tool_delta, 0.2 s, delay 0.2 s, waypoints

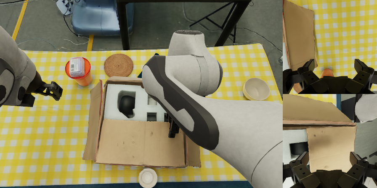R 101 656 151, -5 85 -53, -3 -53 -85, 85. L -320 573 229, -7 100 0, -100 -7 5, 85. Camera 878, 0 92 38, 100 0 0

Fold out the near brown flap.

R504491502499502502500 L500500500499500500500
